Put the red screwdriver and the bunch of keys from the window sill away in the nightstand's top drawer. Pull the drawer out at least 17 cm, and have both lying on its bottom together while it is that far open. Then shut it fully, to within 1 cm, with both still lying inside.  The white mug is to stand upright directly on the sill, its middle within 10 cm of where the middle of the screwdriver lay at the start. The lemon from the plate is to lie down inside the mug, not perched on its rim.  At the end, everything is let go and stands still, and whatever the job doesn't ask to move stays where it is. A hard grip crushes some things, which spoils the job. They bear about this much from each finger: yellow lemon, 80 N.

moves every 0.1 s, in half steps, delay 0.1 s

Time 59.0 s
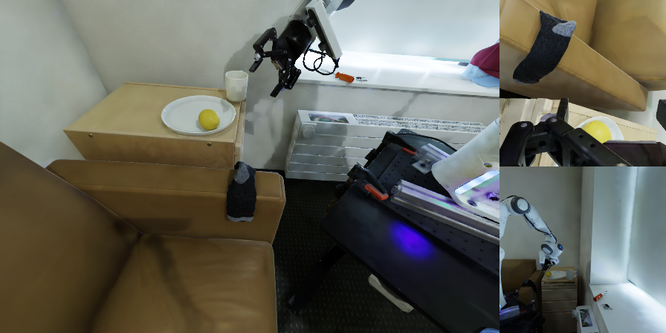C547 R506560373439558445435424492088e597431351

R453640615492538542500e423630616
R467646622500542540500e434636606
R483650625508542535500e444638595
R499652624514542529500e455638583
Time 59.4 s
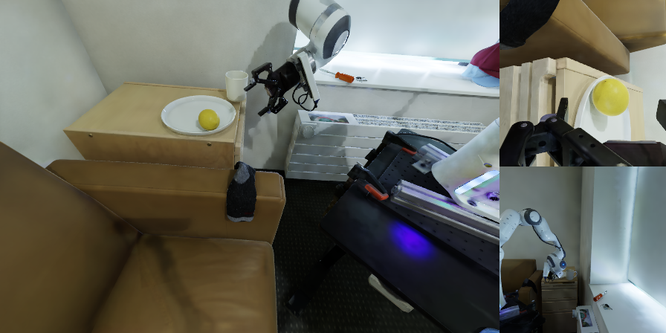C547 R502578387421545457448415506088e587446365

R513650621519542523500e464636572
R523644614523540519500e472630562
R534634604525536514500e481622551
R539622592525532510500e487612543
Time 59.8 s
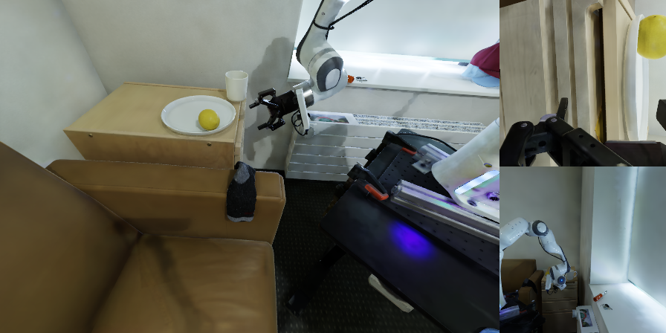C547 R506603405409539483459409508088e582465376

R539606580524528507500e492598534
R536588568520522505500e494584526
R529566556518516505500e497566520
R518544541514512505500e499546514
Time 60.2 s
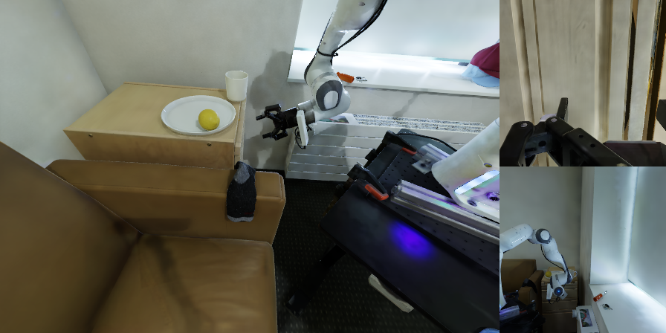C547 R513618414408539499461408504088e580477380

R506522528510506505500e502528508
R501508520506504502500
R499500516
R499496514
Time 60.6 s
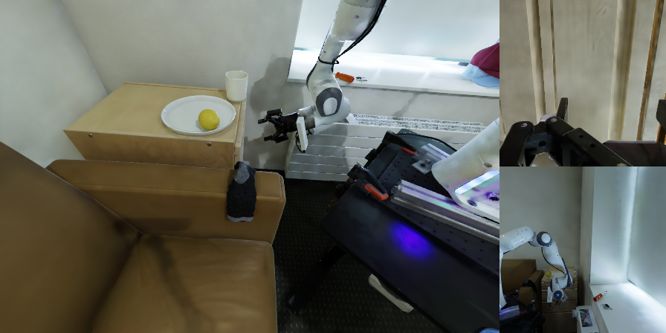C547 R514621416408538502462408503088e580481381

R499498512
R501498512
R501500510
R502500506
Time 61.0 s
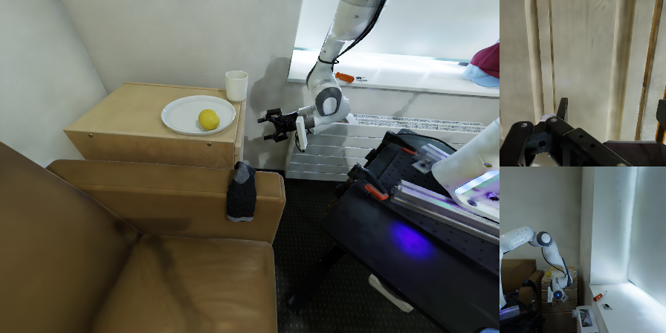C547 R514621417408538503462408502088e580481381

hold
hold
hold
hold
hold
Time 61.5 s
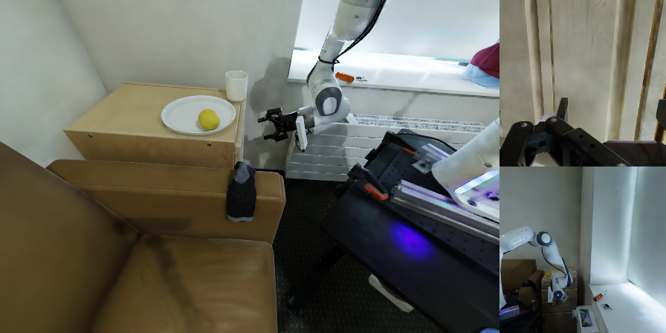C547 R514621417408538503462407502088e580482381

hold
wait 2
R472508500500500500460
R452514501500500500460
R448516501500500500460
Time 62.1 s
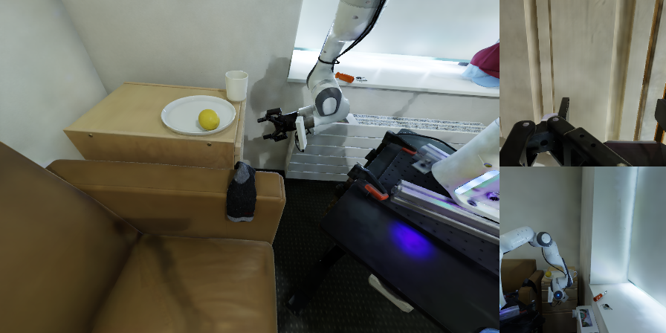C547 R512621418407537504463407501075e580483381

R446522497498498498460
R450526497498500496460
R456524499496500494463
R460522500496500494473
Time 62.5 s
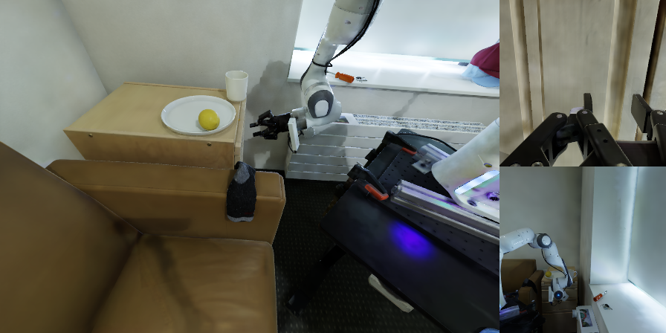C547 R505623418406535504465406500035e578486380

R472518500496500494483
R476516501496502494493
R478514499494502494500
R478514499494502494500
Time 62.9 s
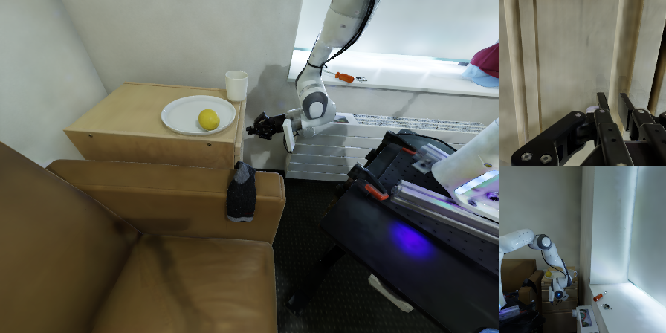C547 R501624419406535504465406499018e577488380

R476514497494500494500
R474514496494500494500
R476512497494502494500
R482512497494502496500
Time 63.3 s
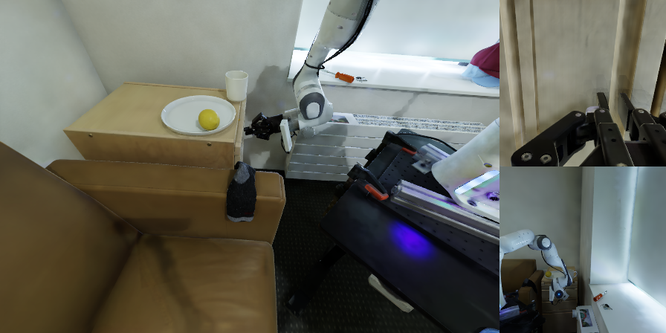C547 R499624419406535503465406499018e576489379

R488510495494502496500
R492510496494502494500
R494508496494502494500
R494508496494502494500
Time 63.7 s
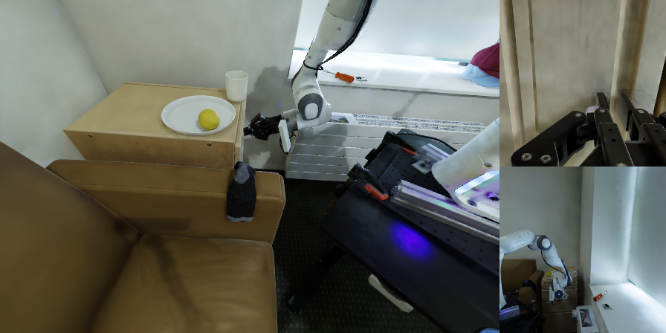C547 R498625419407535504465406500018e576490379

R494504496496500496500
R494502498
hold
hold
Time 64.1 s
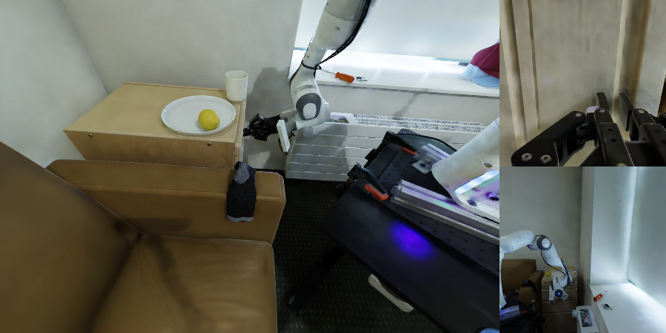C547 R497626418407537503463407501018e575490378

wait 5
R502502500
R502506500
R502508500
R502512500
R502514500
R502516502
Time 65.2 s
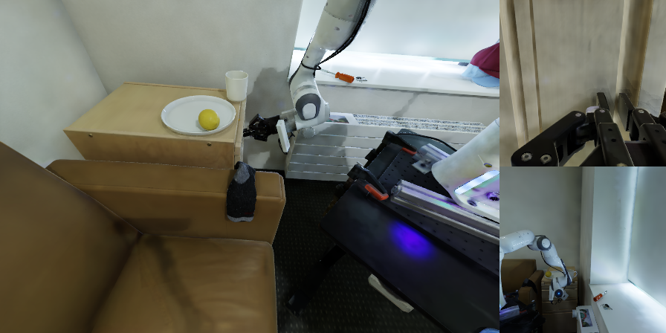C547 R497627418407538503462407502018e575490378

R500516502
R500516504
R502524504
R502532504
R504540504
R504548502
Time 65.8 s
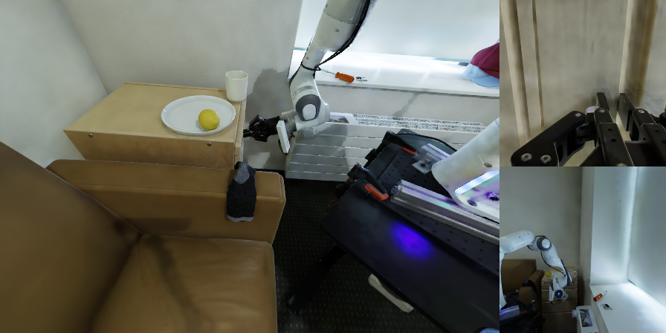C547 R497627418407537503463407502018e575491379

R512550503
R522550503
R530550502
R540550502
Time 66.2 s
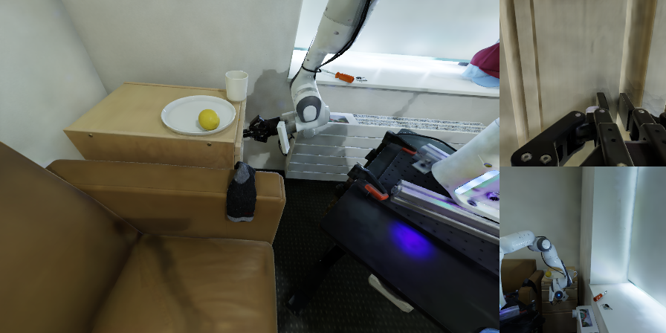C547 R497627418406535503465406503019e575492379

R552550501502500494500
R564550502502500492500
R582550501502500492500
R598550500503500490500
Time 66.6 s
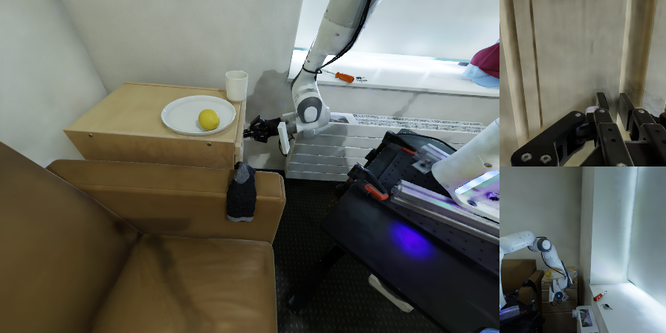C547 R498627418406533503467406503019e576492380

R614550499503500490500
R626550499503500488500
R640550498503502486500
R648550497503502484500
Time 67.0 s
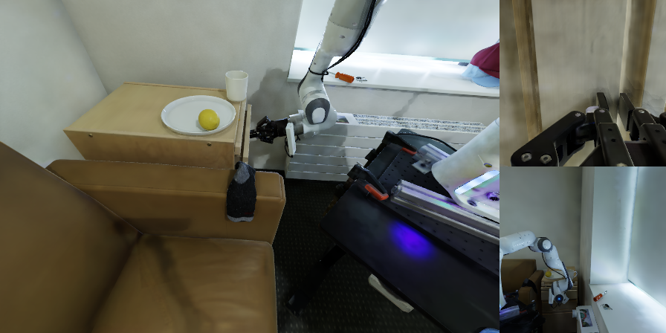C547 R507627418405531501469405503019e579492382

R654550497503502484500
R658550497503504484500
R658550497503504484500
R656550497503504482500
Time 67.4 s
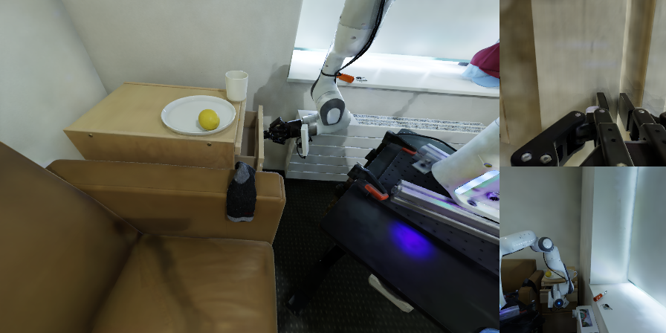C547 R522627417405530501470405503019e583491385

R654548497503504482500
R650548497503504482500
R650548497503504482500
R646548497505504482500
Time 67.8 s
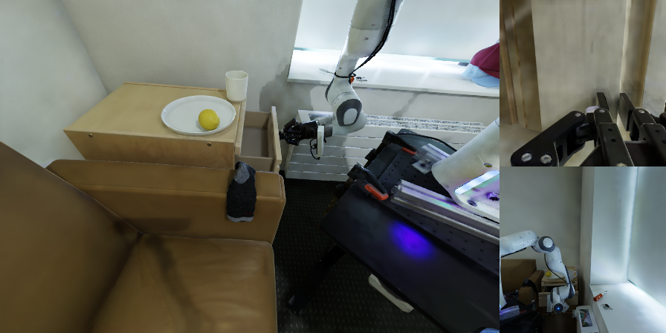C547 R537627417405530501470405503019e589491389

R642548498505502482500
R620536499503502484500
R598524500503502484500
R574506500503502484500
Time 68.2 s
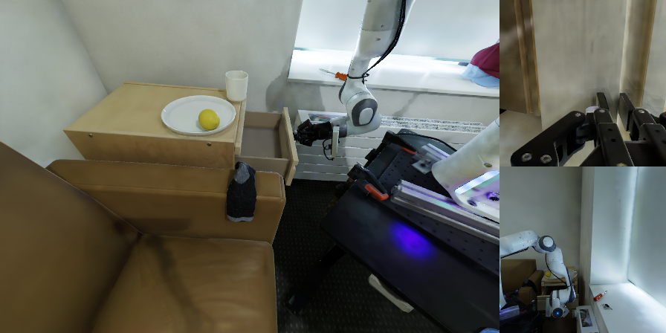C547 R551627416405532501468405503019e593490391

R556488499505502486500
R548470501505502488500
R542452498505502490500
R538424494504500494500
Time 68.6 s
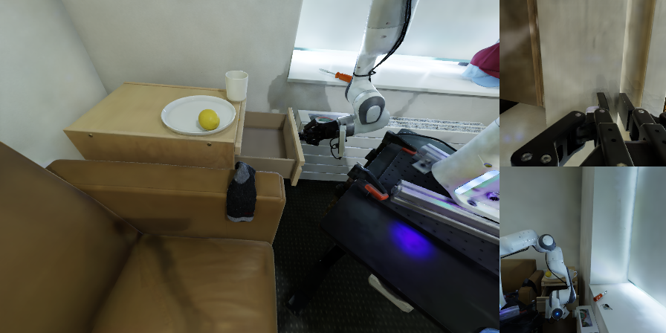C547 R558627418407536503464407503018e594487391

R533404488
R523416485
R511436483
R503458480
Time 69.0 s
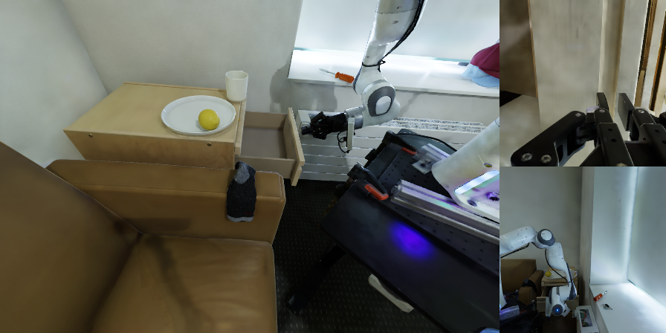C547 R562618419407537504463407502018e595480390

R499472478
R501480480
R501480484
R501480488
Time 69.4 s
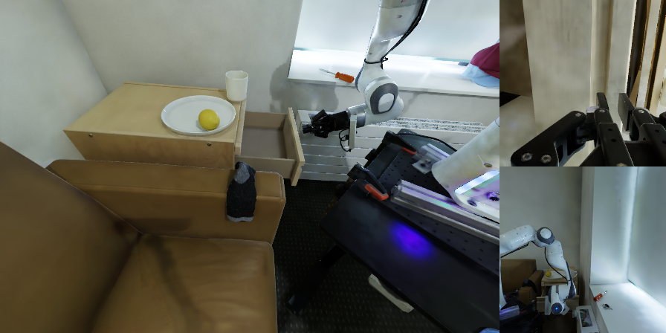C547 R562617417407537503463407503018e595477390

R500484494
R500490498
R502496500
hold
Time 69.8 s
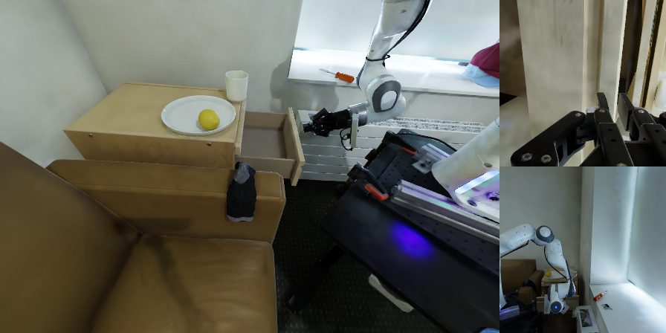C547 R562614416407537503463407501018e596475389

hold
R500504500
R500504500
R500504500
R500504500
R500504500
R500504500
R500504500
R513486517503494490538
R528468534505488482538
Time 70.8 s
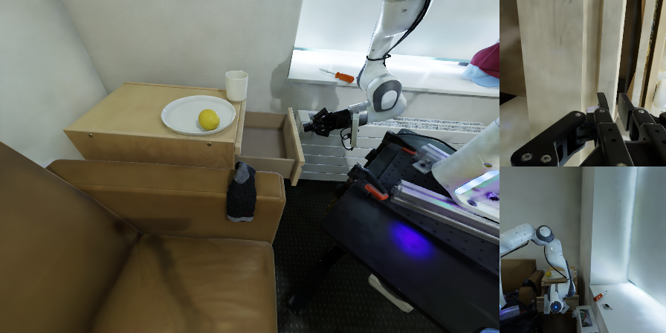C547 R562614416408538503462408501021e595473389

R539448550510484475535
R540430562510484473526
R538422564510486471516
R536422560508486470507
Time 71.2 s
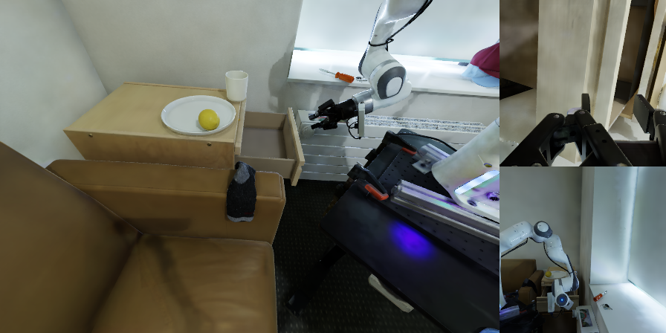C547 R570608424414551497450414490057e594466385

R537424554508486470500
R539426550508486470500
R541428551508486470500
R541430551508486470500
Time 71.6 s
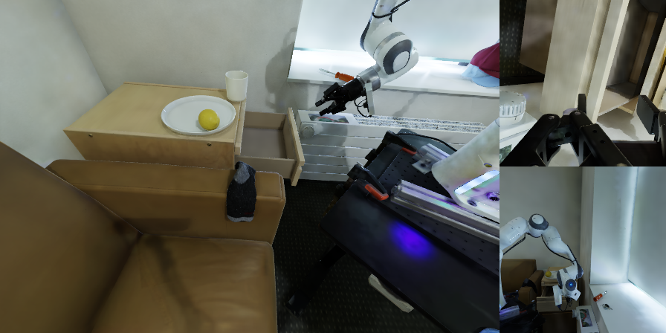C547 R577598432424564493438424480056e593457379

R539430554508486470500
R539432558508486470500
R538436562508486470500
R538440566508486470500
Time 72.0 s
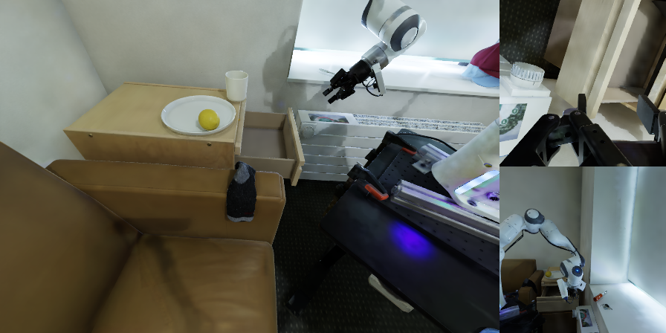C547 R585589440436576490429437469056e592450374

R540444570510486471500
R542448573510486471500
R542454575510486469500
R542458577510484469500
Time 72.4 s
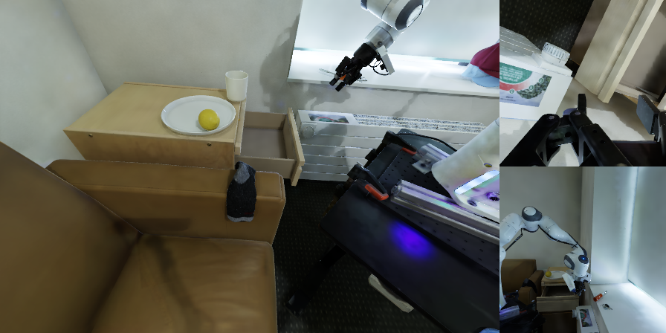C547 R593581449450586490423451459056e592447371

R541464581510484469500
R543472583510484469500
R547482587508486468500
R549490589508484466500
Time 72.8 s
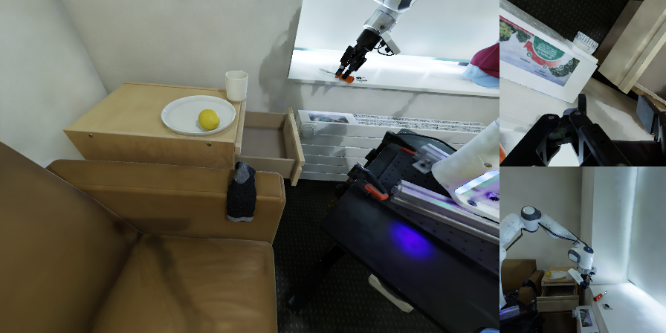C547 R600574460464593492422466448056e590448371

R549498591508484464500
R549502593508484464500
R532508570506490474500
R528508566503492476500
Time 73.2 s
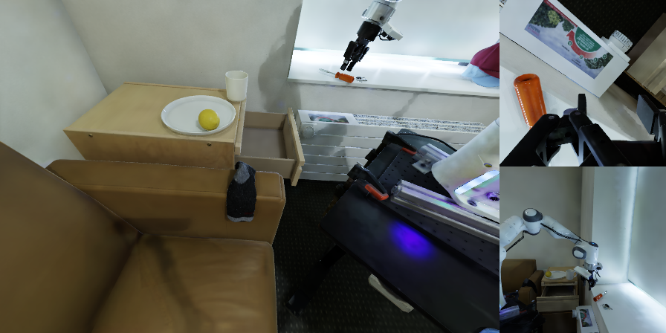C547 R608572471480598495423481440056e588453373

R528508562503492478500
R530506562503492478500
R521506549503496484500
R517508543503496486500
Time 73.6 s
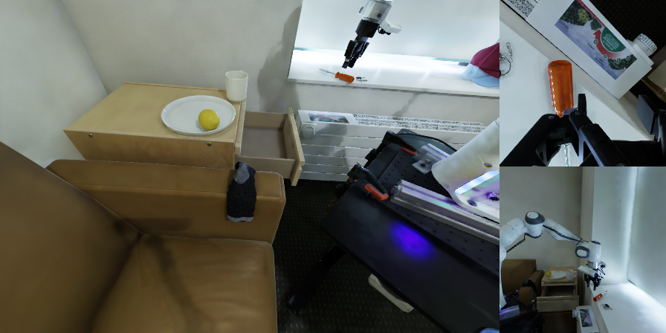C547 R612572478489599497424490435056e587457375

R514508539501496488500
R514506539501496488500
R512506537501498490500
R510506533501498490500
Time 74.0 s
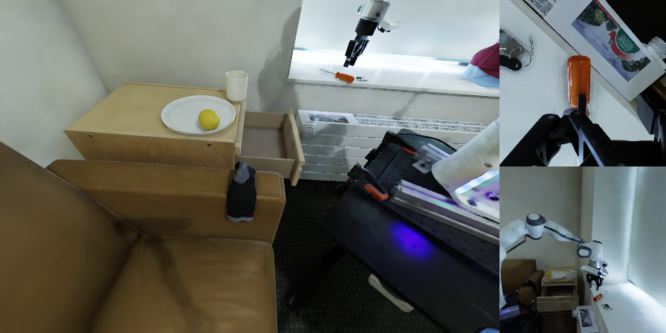C547 R615571482494600499426495433056e586459376

R508508531500498492500
R508508531500498492500
R506508530500498492500
R505508524500500494500
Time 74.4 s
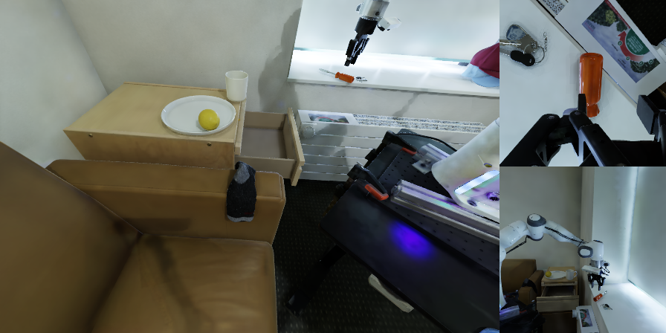C547 R617571484498600500427498432056e586461377

R501510520
R499510516
R497510514
R497508512
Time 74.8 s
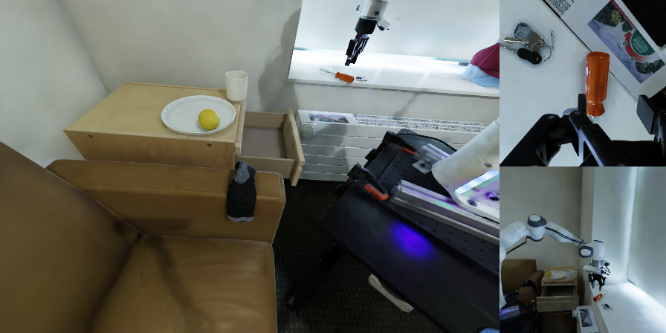C547 R617571485499600500427500431056e586462378

R495508512
R495508510
R496508506
R496506502
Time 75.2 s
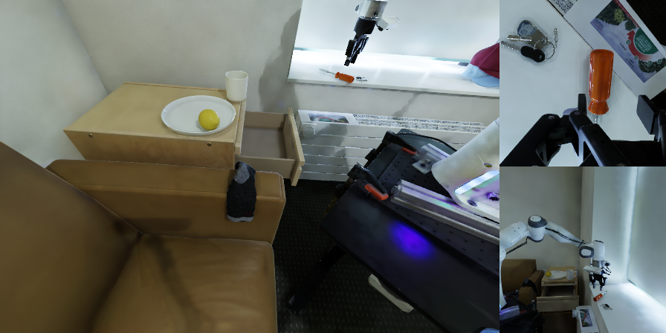C547 R618571487501600501427501432056e586463379

R494504498
R494500496
R496498496
R496496496
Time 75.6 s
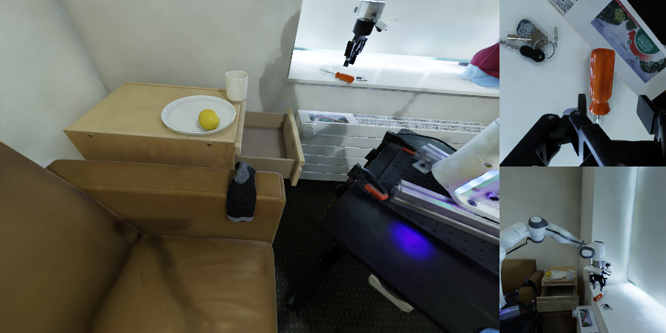C547 R617572487500600500427500432056e586464379

R498498496
R498498496
R498498498
R498498498
R498498498
R498496498
R500530502e502514508
R504592506500502500500e504548526
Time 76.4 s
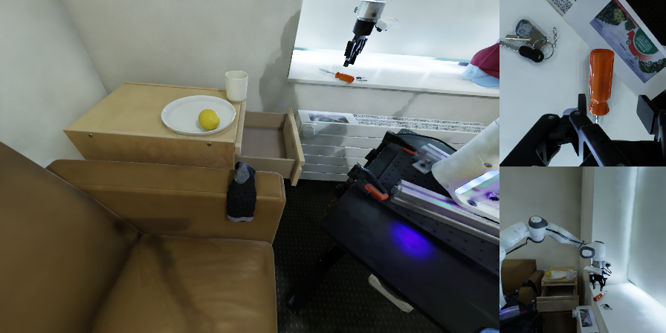C547 R617573487500600499427500432056e587465380

R510622509500504500500e506568534
R513604515e502564530
R515568519504504496500
R509534523506502496500
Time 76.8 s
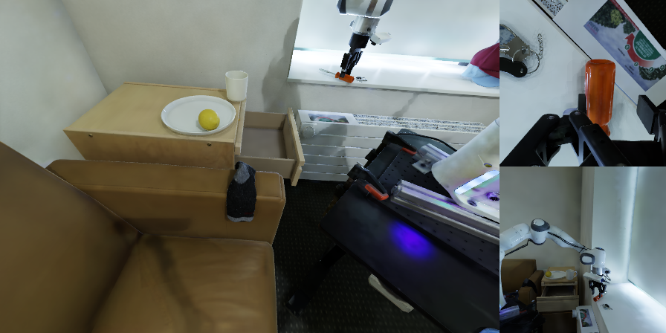C547 R618586485499600496426497433056e588469383

R503512522508500498500
R503506520508500498500
R505508516506502498500
R505510512
